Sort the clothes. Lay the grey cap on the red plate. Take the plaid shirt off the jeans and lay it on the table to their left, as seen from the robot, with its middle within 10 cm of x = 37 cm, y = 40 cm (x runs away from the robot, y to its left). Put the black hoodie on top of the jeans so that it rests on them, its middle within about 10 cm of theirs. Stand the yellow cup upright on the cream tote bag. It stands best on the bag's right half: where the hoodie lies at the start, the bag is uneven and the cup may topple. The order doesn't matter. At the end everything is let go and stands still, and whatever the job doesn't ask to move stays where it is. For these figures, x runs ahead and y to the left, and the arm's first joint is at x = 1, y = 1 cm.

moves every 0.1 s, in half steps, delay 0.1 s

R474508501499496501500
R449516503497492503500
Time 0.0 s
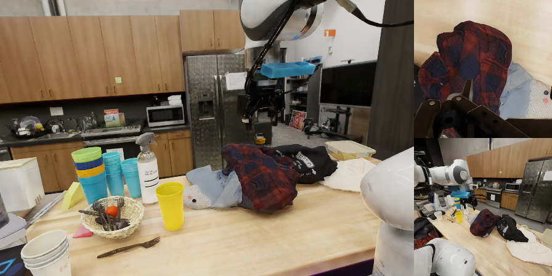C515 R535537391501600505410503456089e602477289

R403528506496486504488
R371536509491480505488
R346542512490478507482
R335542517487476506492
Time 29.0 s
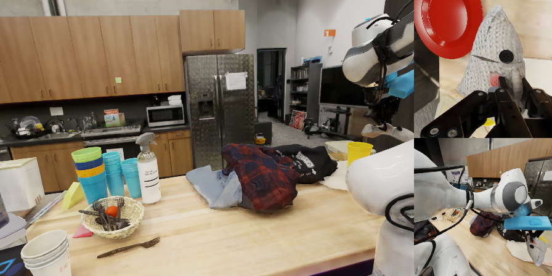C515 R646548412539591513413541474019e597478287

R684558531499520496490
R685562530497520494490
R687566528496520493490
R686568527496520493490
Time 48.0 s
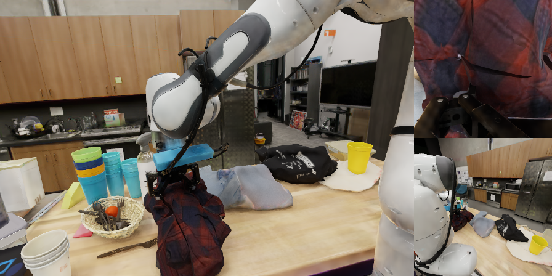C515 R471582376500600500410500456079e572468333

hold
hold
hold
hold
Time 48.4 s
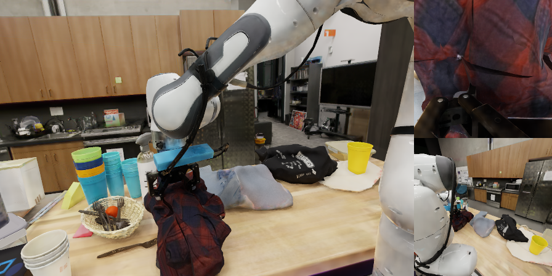C515 R471582376500600500410500456079e573468333

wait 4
R501470499
R501440499
R501406499
R502382496
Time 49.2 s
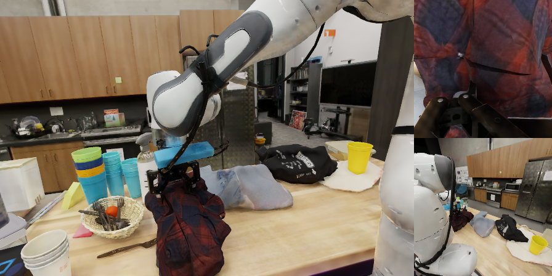C515 R472577377500600502410501457079e574468331

R506360495
R509350492494498500500
R545366514493492501500
R576386537492486500500
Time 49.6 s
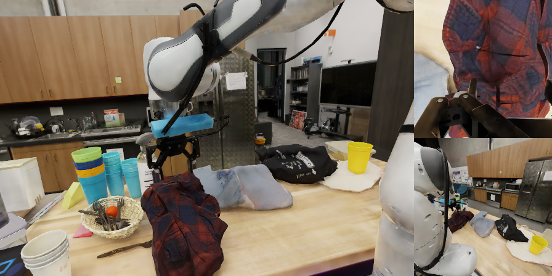C515 R474558379500600504409502458079e580467326

R610430563492482500500
R629464581490478501500
R638488585490478501500
R644502586491476502500
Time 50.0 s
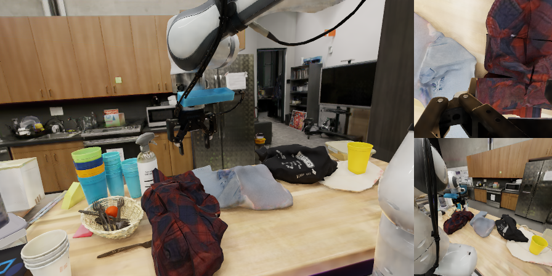C515 R489549391501600503412502452079e587466321

R643502581493476501505
R643500581494476503505
R641498583496474501505
R643496587497474500500
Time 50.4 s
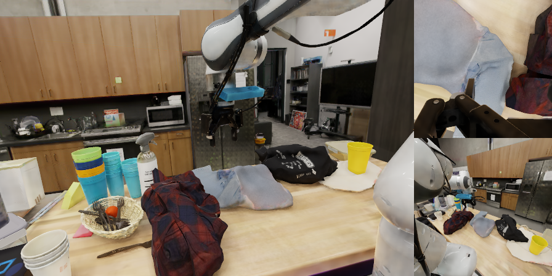C515 R514550408500600501417500444084e593467319

R642496590499474499500
R640496592499474499500
R638498594497474500500
R637498595497474500500
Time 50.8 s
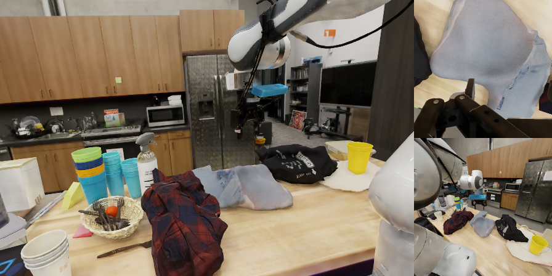C515 R537550423500600501423501436085e596467319

R636500598497472500505
R635502605499470499505
R634504611500476500500
R634508613500482500500
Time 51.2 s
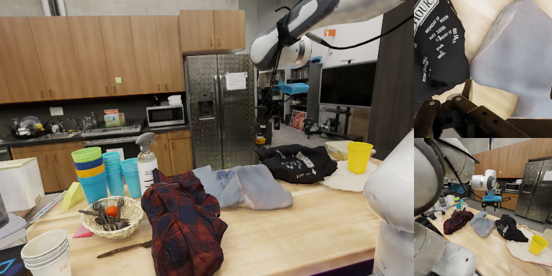C515 R557551434500600500430500429089e597467322

R636514609499488499500
R636518606499490499500
R614516591499492499500
R593514580499492499500
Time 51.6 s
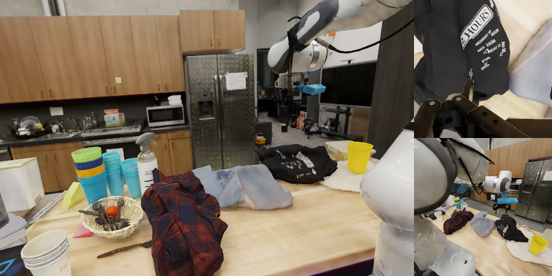C515 R579553447499600500432500427089e596466329

R552506558499492499500
R520500541500494500500
R500496530500494500500
R494494524501494501500
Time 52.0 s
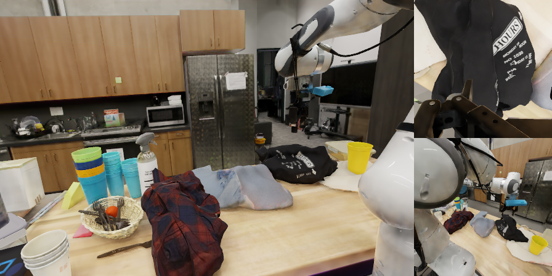C515 R589556452501600500432500426089e594466335

R493492522501494501500
R495492521501494501500
R495494518
R495498512
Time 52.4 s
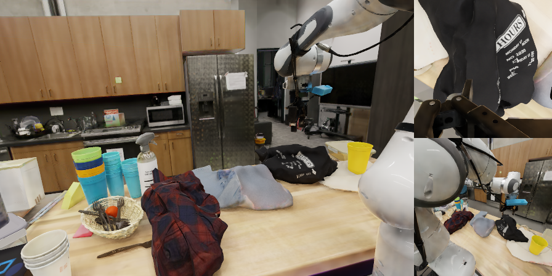C515 R589555454501600501434501425089e594466336

R498500507
hold
hold
R499498496
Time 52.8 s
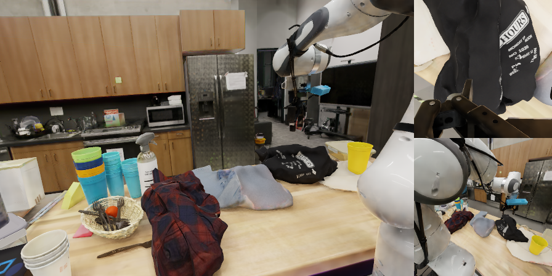C515 R589555456500600500434501425089e593467337

R497498494
R497498494
R500498494
R500498494
R500498494
R500498494
R511518503
R523538511
R536560522
R544580531
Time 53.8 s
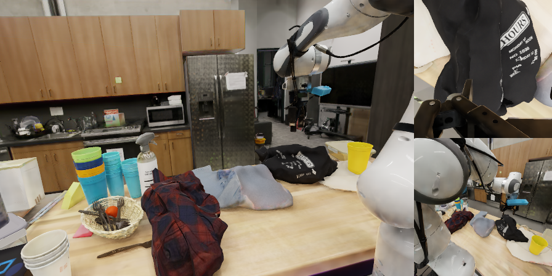C515 R590556456500600500434500425089e592467339

R541584533
R534580532
R520570525
R513562521
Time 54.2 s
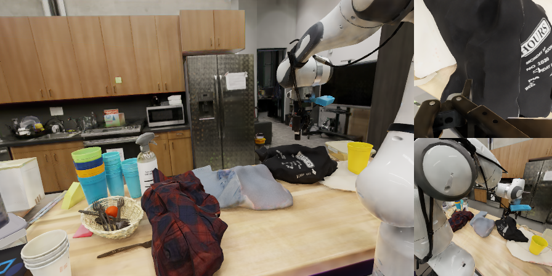C515 R595567459500600499434499425089e591468344

R508558515
R507556510
R504556507
R505556506
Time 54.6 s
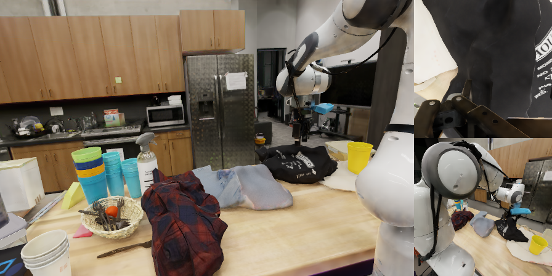C515 R596574460500600498434499425089e590469349

R505556506
R505556506
R505542506503500500460
R505528506503500500460
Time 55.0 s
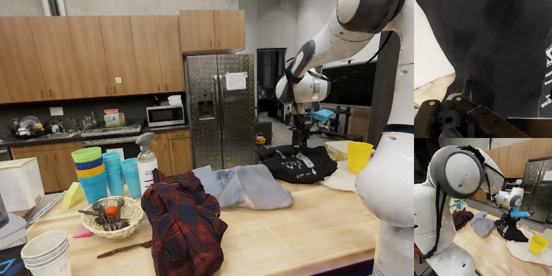C515 R596581460500600498434499425088e589469351

R504516507504500499460
R504510507506498500460
R504510504504498499460
R503510503503498500460
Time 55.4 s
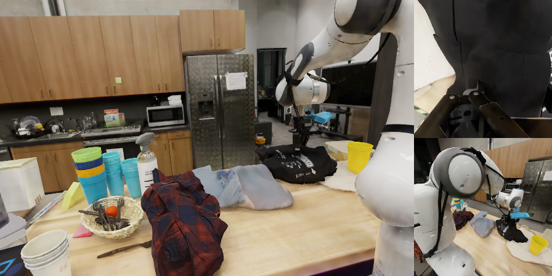C515 R596583461500600499434499425063e589470352

R501510501503500500460
R501510501503500500460
R500508500
R497506497
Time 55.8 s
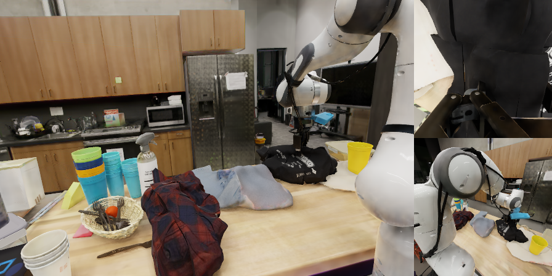C515 R597583462500600500434500425062e589470352

R497504497
R496504496
R497484497
R496466496
R496446496
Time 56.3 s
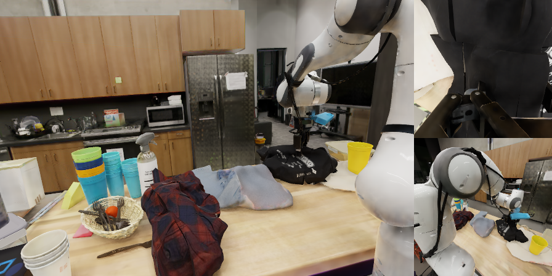C515 R597583462500600501434500425061e589469352

R496426496
R492404494
R490390492
R486368488
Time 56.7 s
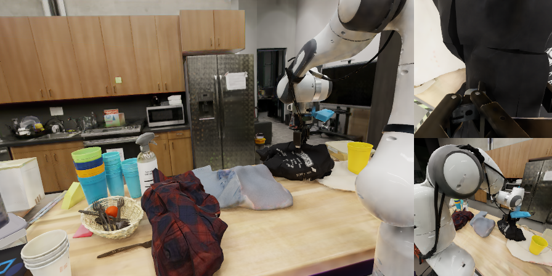C515 R596577462498600501435500424061e590469349

R484352485
R482340483497502494460
R481334482499504496460
R484348485499504496460
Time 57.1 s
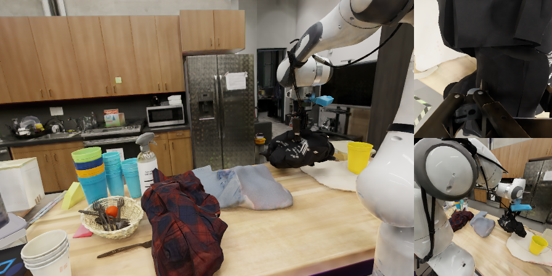C515 R594563461498600500436499423056e591468344

R488366487499506496460
R495404488497506494490
R499434490498506491490
R503454492498506491490
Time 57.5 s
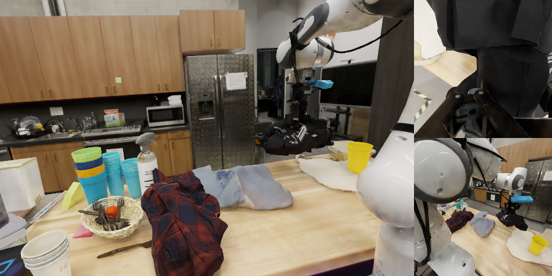C515 R592549460497600501436499423055e592467340

R503462492498506491490
R503462492497506494490
R503462492497506494490
R502466493499504496490
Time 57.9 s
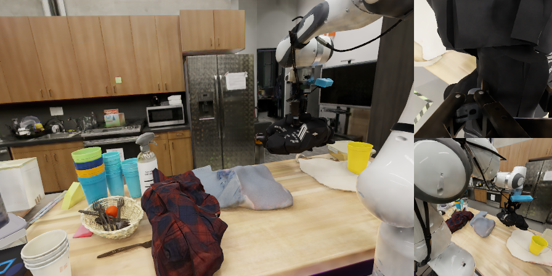C515 R592547459498600500435499424055e592467340

R500474494
R502486496
R500496497
hold
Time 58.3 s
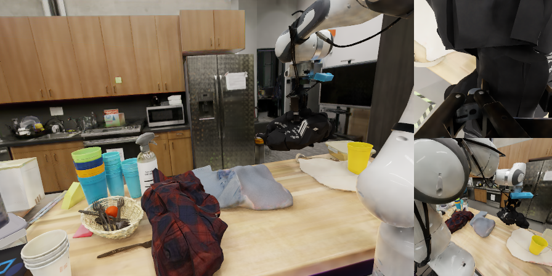C515 R592543459500600500434500425055e592467339

R500504500
R500504500
R500504500
R500504500
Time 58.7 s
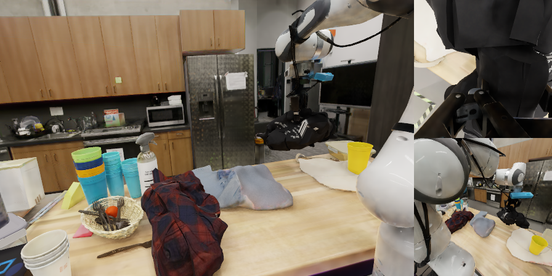C515 R592543459500600500434500425055e592467339

R500504500
R500504500
R500504500
R500504500
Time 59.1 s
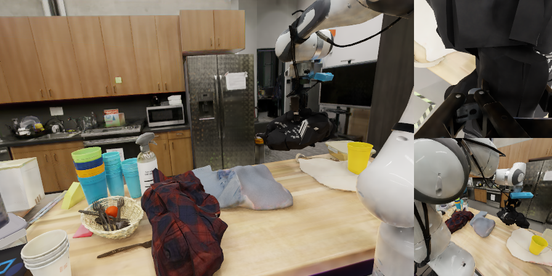C515 R592543459500600500434500425055e592467339

hold
hold
hold
hold
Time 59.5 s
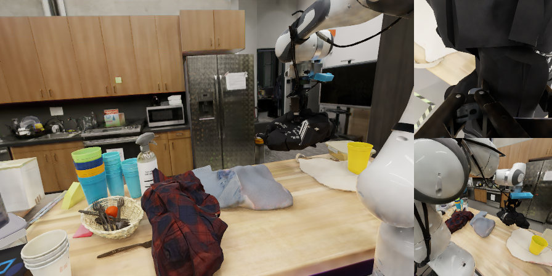C515 R592544458500600500434500425055e592467339

hold
hold
hold
hold
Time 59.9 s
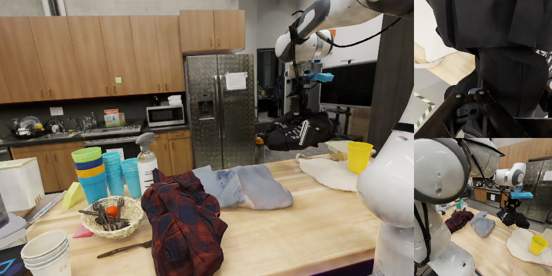C515 R592544458500600500434500425055e592467339

hold
hold
hold
hold
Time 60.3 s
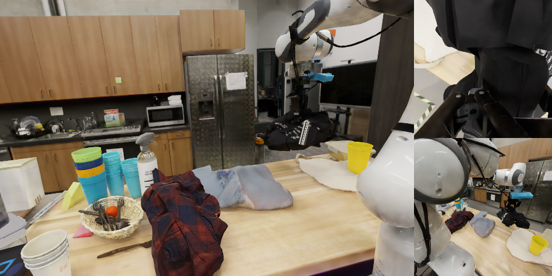C515 R592544458500600500434500425054e592467339

hold
hold
hold
hold
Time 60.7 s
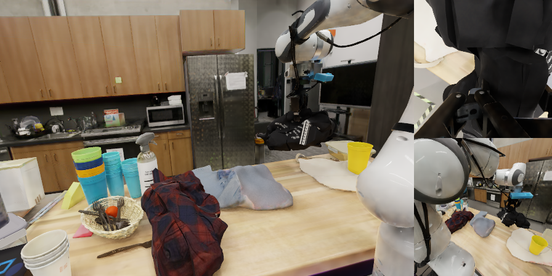C515 R592544459500600500434500425054e592467339

hold
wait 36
R472490487
R448480475
R405464451
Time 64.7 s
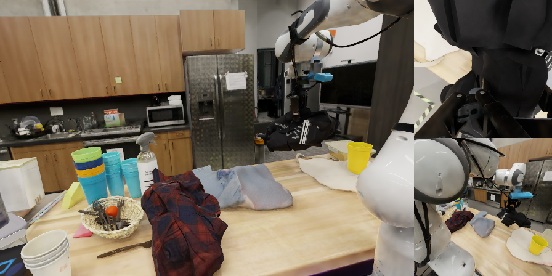C515 R591543459500600500435500424053e592467338

R375450430
R352446410497506500490
R345448400497508500490
R345464397499512499490
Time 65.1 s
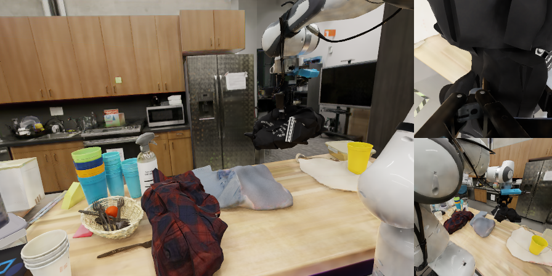C515 R572538452500600501436500423053e592466333

R348478397497516500490
R351492397497518500490
R352500399497518500490
R361508405497518500490
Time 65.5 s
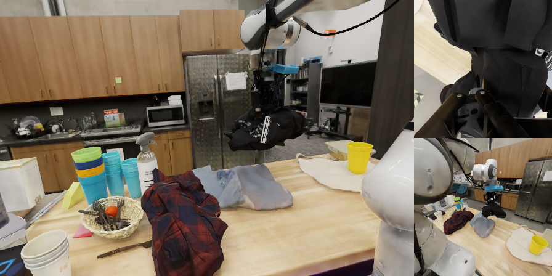C515 R546534439500600501433501426053e591466327

R366514411497520500490
R404548433499516499490
R439578456500512500490
R474598477500510500490
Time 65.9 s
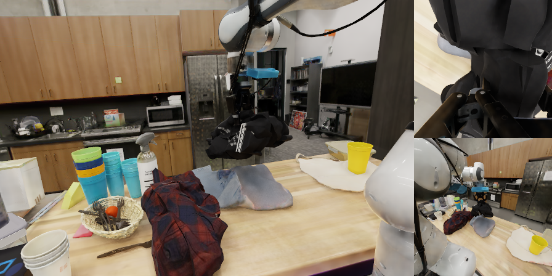C515 R526538427500600500429500429053e590466325

R495604488499510501490
R502592493499508501490
R500578494499508501490
R500566494500506500490
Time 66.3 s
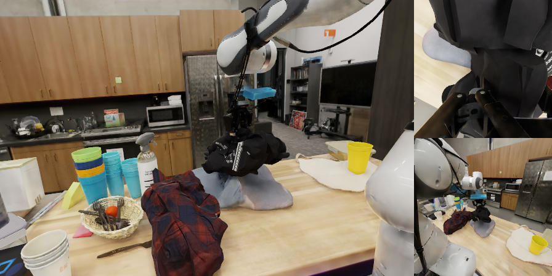C515 R524554426500600501428500430053e589466326

R500566494499506499490
R500558492496506498537
R502552487495506497538
R501536489496506498538
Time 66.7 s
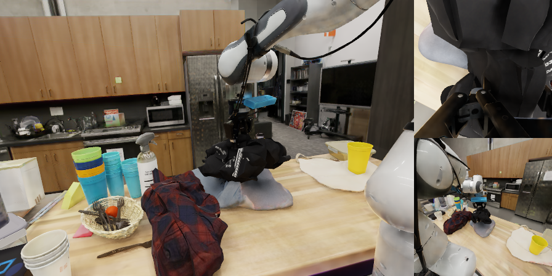C515 R524559426499600502428501430056e588466326

R499522490496506498529
R498512491497506500519
R499512490497506500510
R499512490
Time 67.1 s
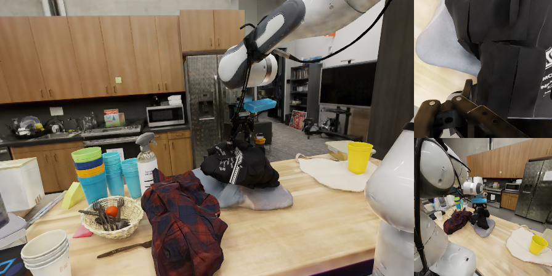C515 R524561426499600501427500431089e588466327

R499510493
R499506496
hold
hold
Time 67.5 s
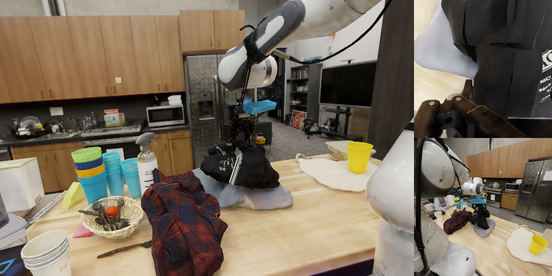C515 R524562425500600500426500432090e588466327

hold
hold
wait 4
R500474500
R500446500
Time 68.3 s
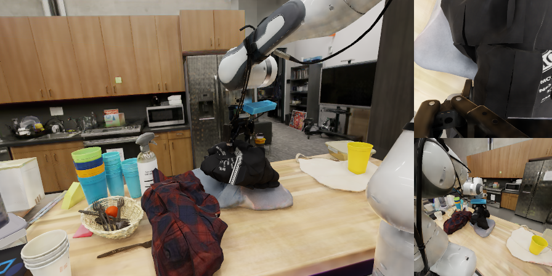C515 R524563425500600500426500433090e588466327

R500416500
R503390495
R506374486
R510368481
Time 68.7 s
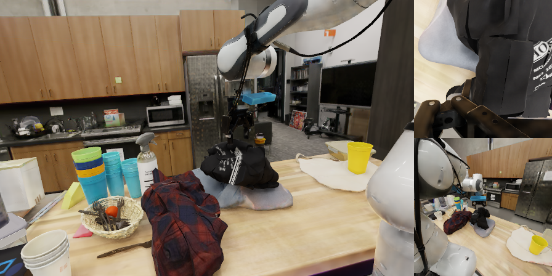C515 R523551425499600501426500432090e590466325

R511362471
R515356463
R513372464
R512388465
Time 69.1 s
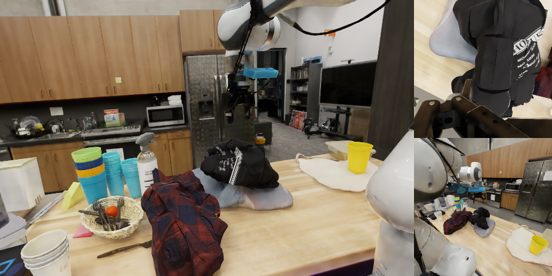C515 R525532422498600501427500432090e592466321

R510428475
R507460483
R505482490
R505492490496500496500
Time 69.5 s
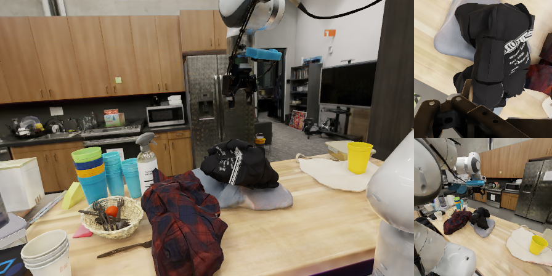C515 R525524420498600501427500432090e593467319

R503492495
R500494497
R499496501
hold
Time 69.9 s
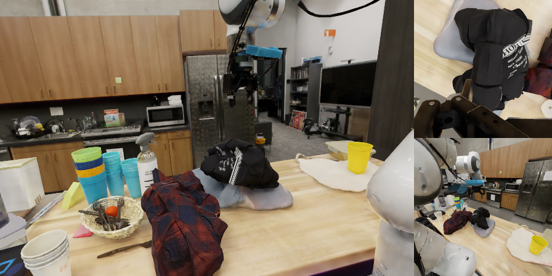C515 R526523418499600500427499432090e593467319

hold
hold
hold
R504500502
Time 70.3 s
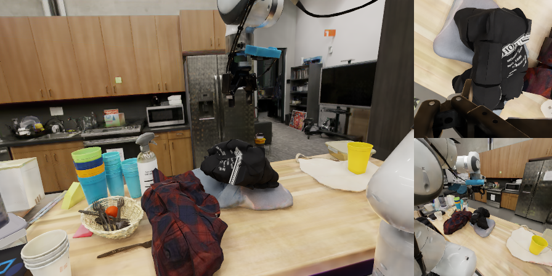C515 R525523419500600499427499432090e593466320

R504500502
R504500502
hold
hold
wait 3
